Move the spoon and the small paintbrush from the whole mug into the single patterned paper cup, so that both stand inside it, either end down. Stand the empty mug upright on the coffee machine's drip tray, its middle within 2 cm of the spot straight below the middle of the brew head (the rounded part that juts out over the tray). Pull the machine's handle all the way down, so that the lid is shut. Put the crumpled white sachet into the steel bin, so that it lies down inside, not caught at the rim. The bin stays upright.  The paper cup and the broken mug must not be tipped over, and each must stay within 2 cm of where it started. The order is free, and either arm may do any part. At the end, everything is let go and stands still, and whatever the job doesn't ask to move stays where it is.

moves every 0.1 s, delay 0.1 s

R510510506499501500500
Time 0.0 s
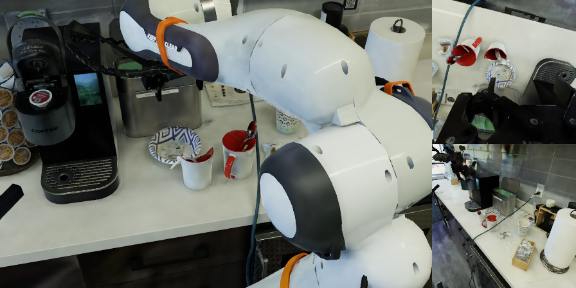C542 R483658459494598519409502459088e541593339

R520519511498502501500
R520519512
R524523516498502501500
R526525518498502501500
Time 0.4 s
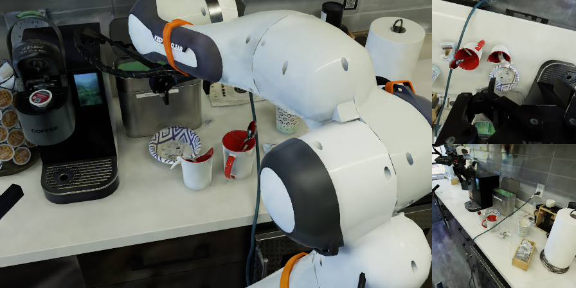C542 R488663461494598517408501461088e541593340

R530528520498502501500
R524523516
R526523516497502502500
R527524516497503503500
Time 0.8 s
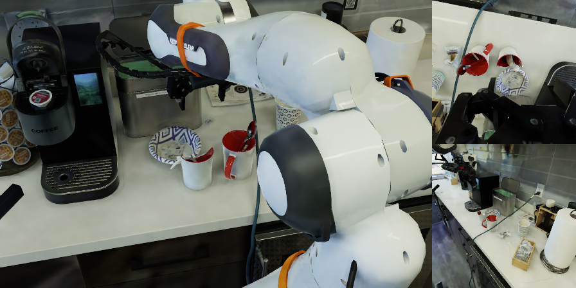C542 R496670465494599515407500463088e541593343

R531526518497503503500
R525521516497502503500
R527521516497502504500
R528521516496503505500
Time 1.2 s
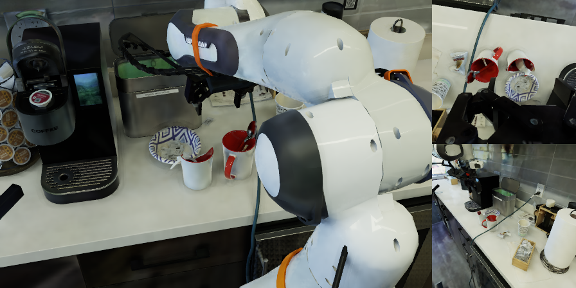C542 R505677470493599512406497467088e541593348

R533523517495504505500
R527519515496503505500
R528518516496504505500
R530517517495504506500
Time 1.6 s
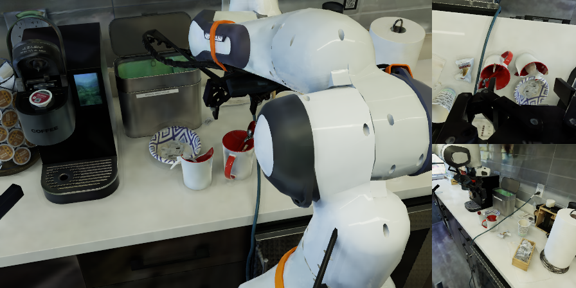C542 R514684473490599507405492471088e541593352

R535518519495505507500
R529513518496504506500
R530514518495504506500
R530514519494504506500
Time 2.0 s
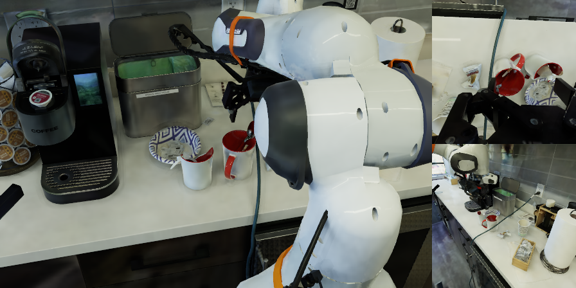C542 R524690476485599503404486477088e542593358

R534516520493505507500
R528513516493503506500
R528515518493503505500
R527518521493504505500
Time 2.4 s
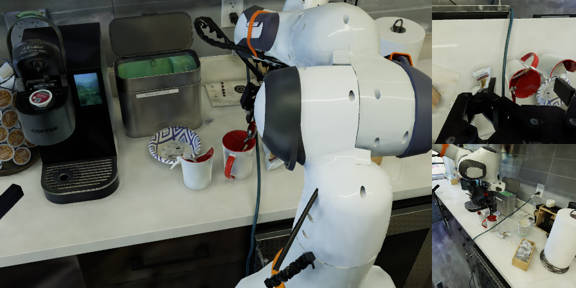C542 R534695480480598500403480483088e543595366

R530521524492505505500
R524517521493503505500
R522520524494503503500
R519523527494503502500
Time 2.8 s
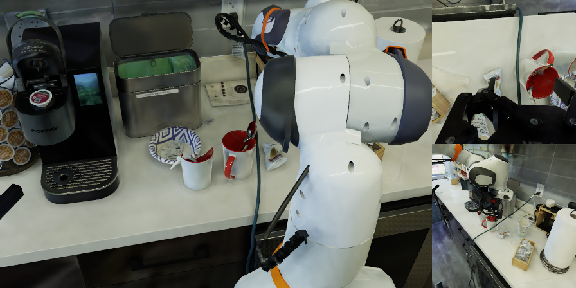C542 R542702485477597495403476489088e543598375

R519527531494504501500
R515522526495503501500
R513525528495503500500
R510526531495503499500
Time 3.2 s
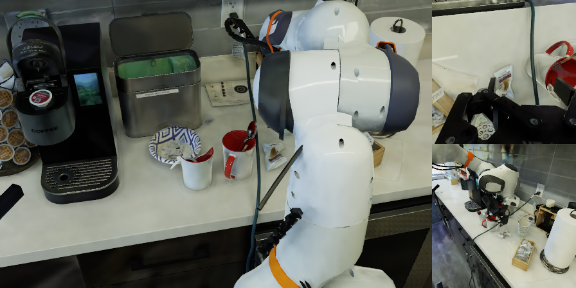C542 R547710491477597492403477494088e544602386

R508527532495503498500
R507524530495503498500
R507521527496503498500
R506517523496503498500
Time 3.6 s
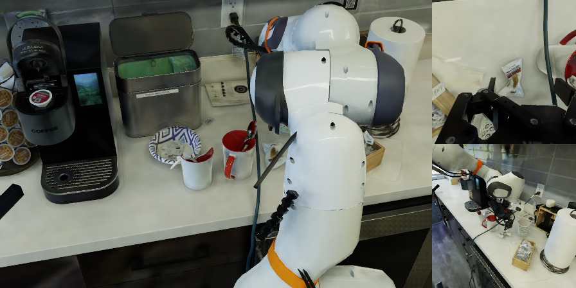C542 R549718498479597490402479496088e543608395

R506513520496503498500
R506510517497503498500
R506508515497503498500
R506506512497503498500
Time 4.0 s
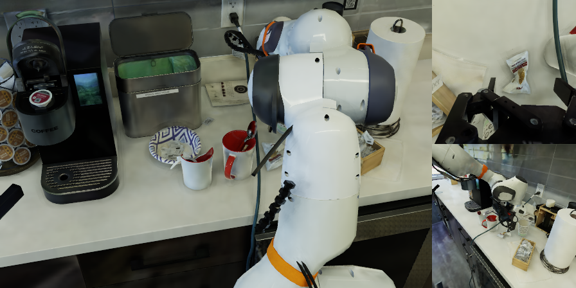C542 R550724503481597489402480498088e543613401

R506505511497502498500
R506504510497502498500
R506504509497502498500
R506504508497502498500
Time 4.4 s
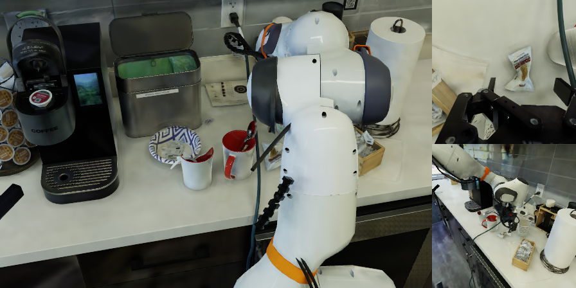C542 R550726506481598488402481499088e543615404

R506502506497502499500
R505500504497501499500
R505498503
R505497502
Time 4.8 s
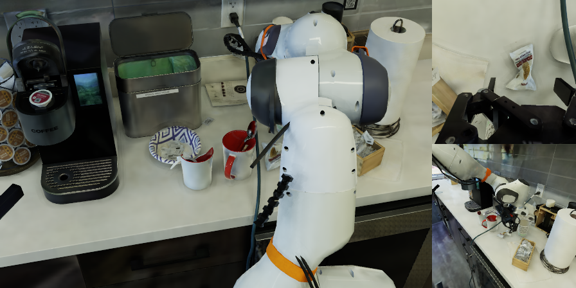C542 R550727507482598488402482500088e543617406

R505497502
R505497502
R505498502
R504499502
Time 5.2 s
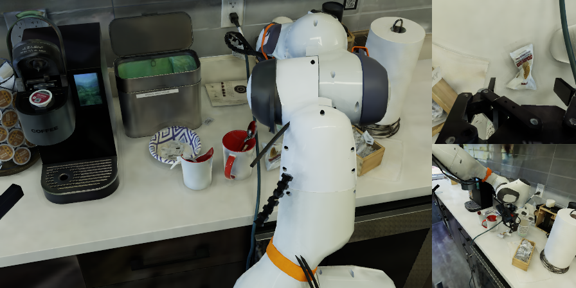C542 R550727507482597487402481500088e543617406

R502500501
hold
hold
hold
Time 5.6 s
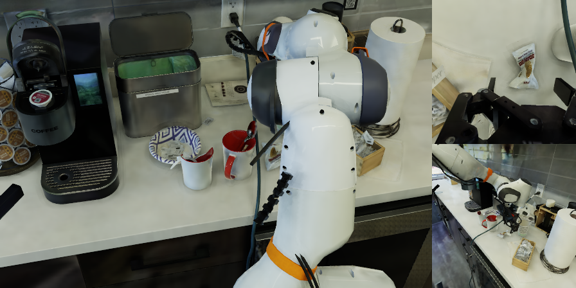C542 R552727508482597486402482501088e543618407

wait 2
R498510498
R497521497
R495531496499500500500
R494538496
R493540497500500501500
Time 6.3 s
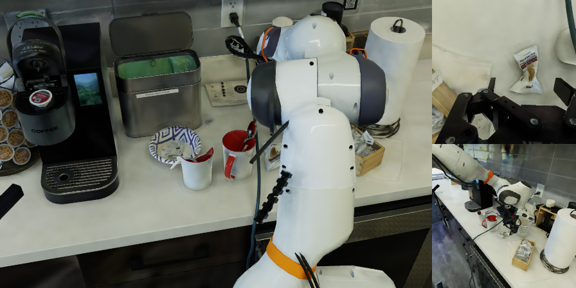C542 R552731507483597484402483501088e543620409

R493540498
R494534499500500500500
R495528499501500499500
R500519501501500494494
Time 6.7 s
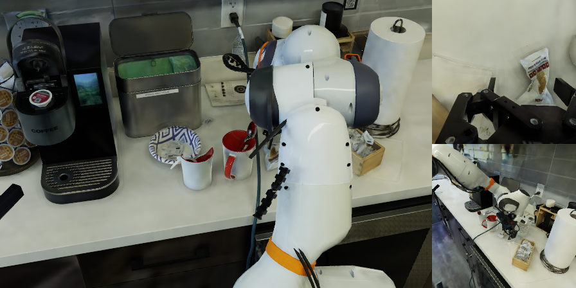C542 R551741505483597481401483501088e543623412

R504511502501500490494
R509504503500500489484
R511500503501500491489
R513498504501500493491
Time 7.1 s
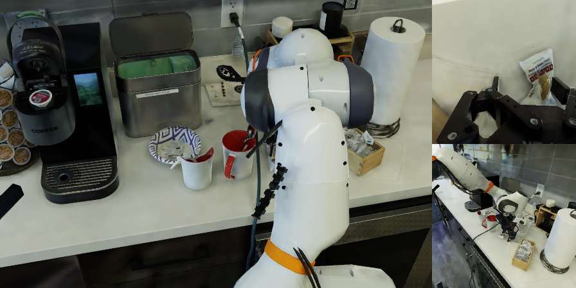C542 R552746505491597479400491501075e541625413

R511499503501500496500
R510499503501500496489
R509499503501500496489
R509499502500500496491
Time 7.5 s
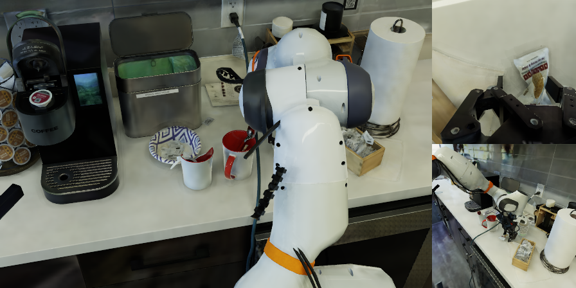C542 R555745505496598479400496501064e540625413

R508498502500500496500
R507499502500500497500
R504500501
hold
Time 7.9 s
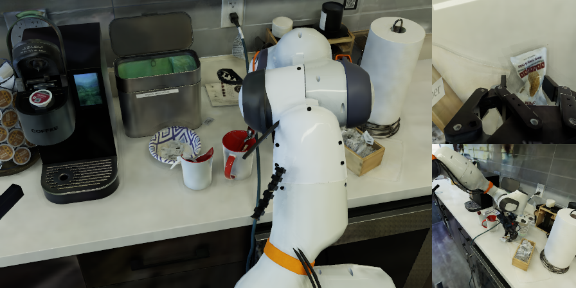C542 R558744506499598479400499501059e540625413

hold
hold
hold
hold
hold
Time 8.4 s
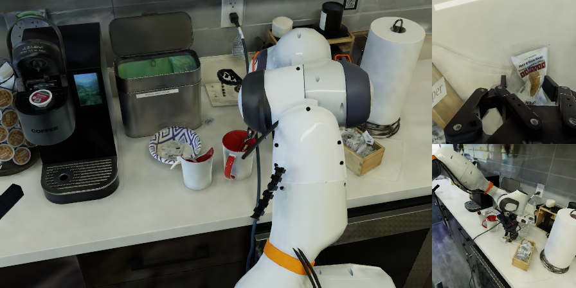C542 R558744506499598479400500501059e540626413

hold
hold
hold
R496500500500503499500
R492500500500505497500
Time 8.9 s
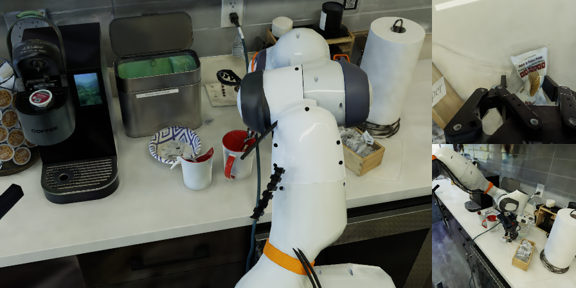C542 R558744506500598479400500502059e539626413

R489500500500506497500
R489501500500505496500
R492504499500504497500
R496506499500503498500
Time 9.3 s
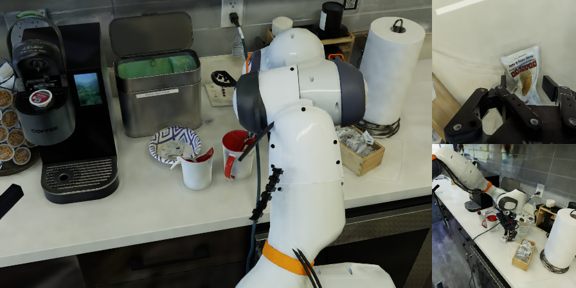C542 R555744506502598479400503507059e538626413

R498509499500503498500
R500507499
R500505500
R501502501
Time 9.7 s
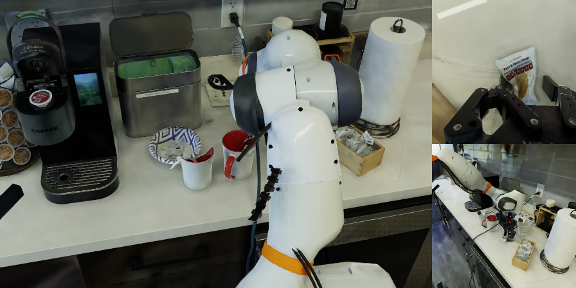C542 R554746505503597478401505510059e537626414

R501501502
R501501502501500500460
R501501502501500500460
R500501502501499500460
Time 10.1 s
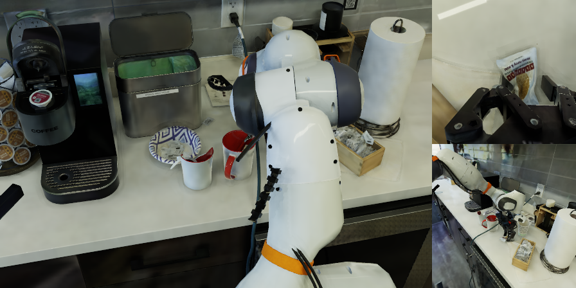C542 R554746505503597478401505510052e537627414

R501502500501500500460
R501503499501500500463
R501503499501500500463
R501503499501500500463
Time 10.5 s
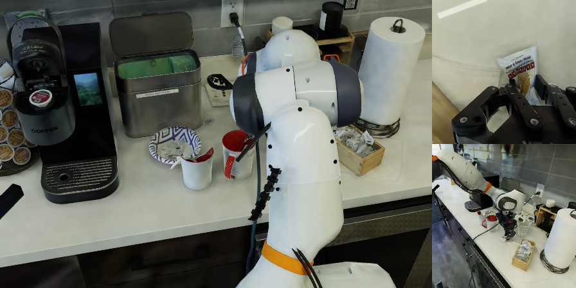C542 R554746506503598478401505510037e536627414

R501503498
R501503498
R501503498
R501503498
R501503498
R501503498
R500503498
R500503498
R500503498
R501503498
R500503498
R500503498
R500503498
R500503498
R500503498
R500503498
R500503498
R500487498
R500471498
R495448498501499500490
R488427498503499501490
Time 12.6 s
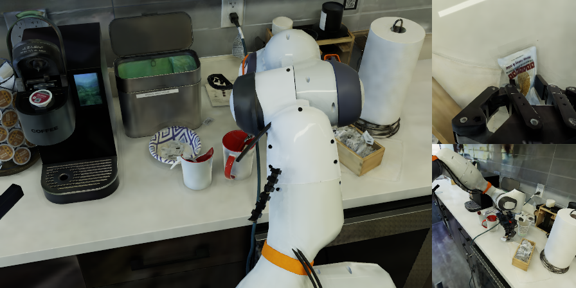C542 R554744507504598480401506510037e537625413

R477414497504498501490
R479432494503498501490
R474434492504498501490
R469437492505497501490
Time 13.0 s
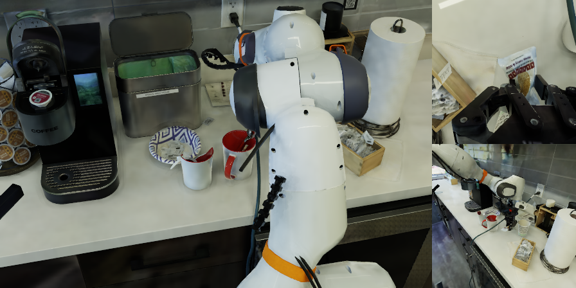C542 R550725510504599487400505508037e536618406

R463432493507496501490
R453431497510495502490
R447433500512495503490
R448446503512495504490
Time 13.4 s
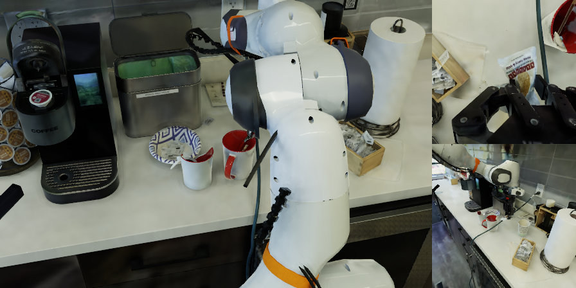C542 R539707513504600497400505504037e534611399

R452459504511495504490
R457469505510495503490
R469478503507496502490
R468481505508497503490
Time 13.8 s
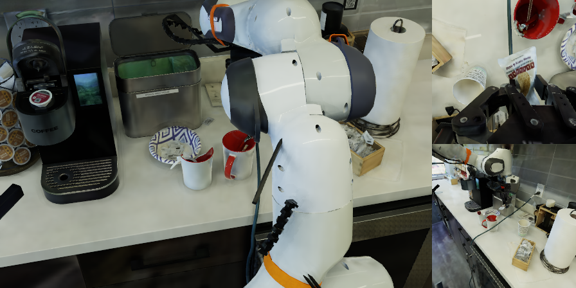C542 R525695517501600509400501500037e532607393

R465481507509496503490
R460480509510496504490
R466482505508497503490
R464482506508496503490
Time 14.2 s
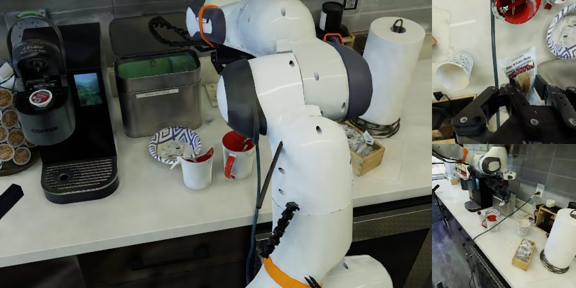C542 R515692522498598519400499496036e531606392

R463482508509496503490
R459482510510496504490
R467485506507497503490
R466486507507496503490
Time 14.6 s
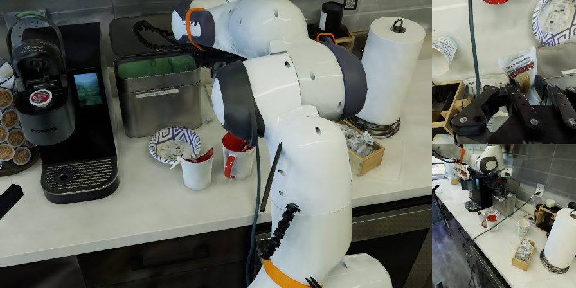C542 R503688526495596529400497492036e529606391

R465485511508496503490
R460485515510496503490
R467488512508497502490
R465490514508497501490
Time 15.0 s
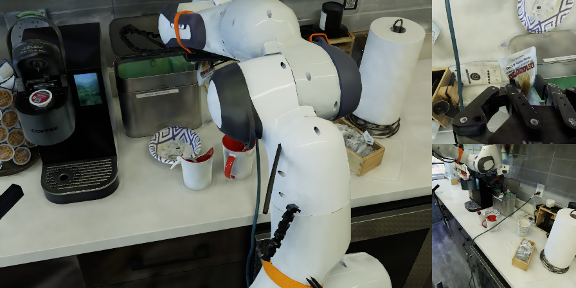C542 R493685530491592538401495488036e527606391

R463489517508496501490
R459488521509496501490
R466489519507497501490
R465489522507497500490
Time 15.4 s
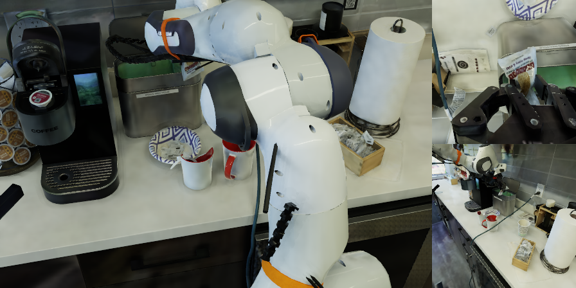C542 R482683534488588545402495483036e524608392

R463488525508497500490
R461487526509497500490
R465489524507498500490
R469490522506498499490
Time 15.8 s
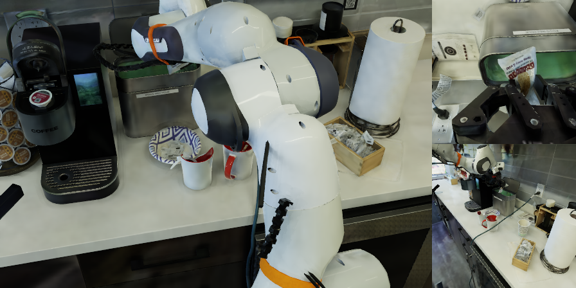C542 R472681539486584552402497480036e521611395

R475490520505499499490
R479490519505499499490
R482490517504499499490
R486491515504499499490
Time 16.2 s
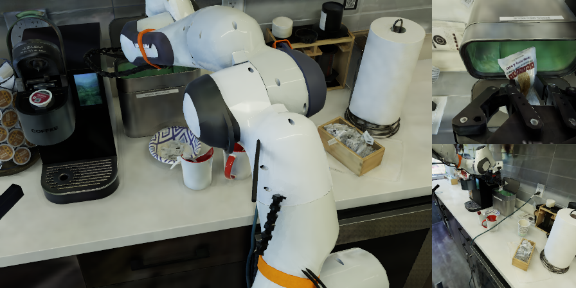C542 R464680542486582556403498478036e518614398

R488491513503500500490
R490492512503500500490
R490492512
R490492511503500499490
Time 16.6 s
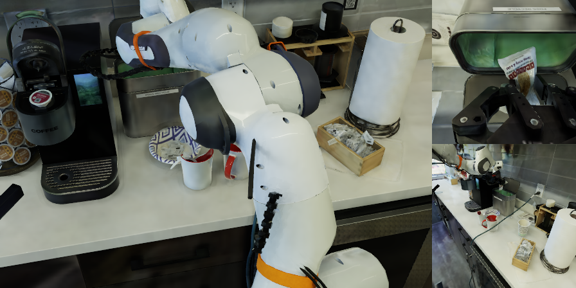C542 R461680545485580558403499477036e516616399

R491492511
R494492509
R496493508
R498493507
